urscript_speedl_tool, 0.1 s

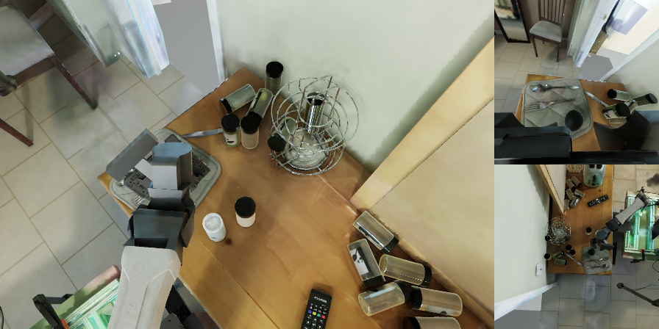R -147 624 263, -32 61 72, 74 -32 60, 74. Camera 732, -1 91 41, 100 1 0

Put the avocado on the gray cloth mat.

speedl(in_tool([0.055, -0.013, -0.151, 0.02, -0.03, -0.01]), a=5)
rq_move(2)
